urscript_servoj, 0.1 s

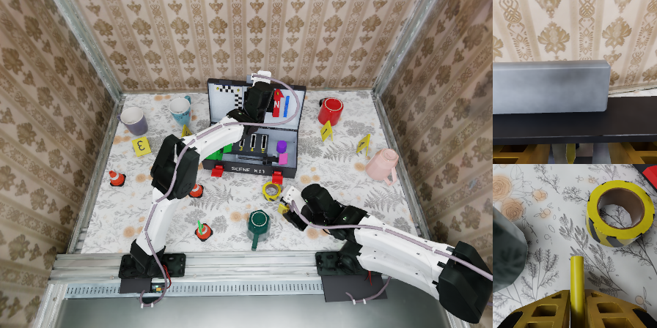R joints 44 47 15 -16 -5 -6, 158 -122 55, 40 53 -75, 80 -60 1, 8. L joints -43 129 108 1 -29 -11, 543 -47 207, 93 -15 -32, -16 -99 1, 36. Camera -159 8 901, 51 0 -86, -1 -100 -1
servoj([0.7605, 0.8248, 0.2668, -0.2790, -0.0863, -0.1017]) # right
rq_move(234) # right
servoj([-0.7578, 2.2537, 1.8771, 0.0119, -0.5144, -0.1848]) # left
rq_move(155) # left

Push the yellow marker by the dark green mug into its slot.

servoj([0.7599, 0.8241, 0.2645, -0.2953, -0.0842, -0.1045]) # right
rq_move(254) # right
servoj([-0.7581, 2.2567, 1.8788, 0.0092, -0.5353, -0.1844]) # left
rq_move(139) # left
